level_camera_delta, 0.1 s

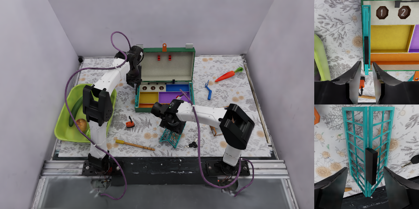R 54 900 394, 12 94 32, 91 2 -41, 60. L -140 830 627, -1 94 34, 100 1 -2, 20. Camera 972, -2 86 52, 100 3 0

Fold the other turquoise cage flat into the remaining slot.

R506516505499500500500 L500500500500500500501
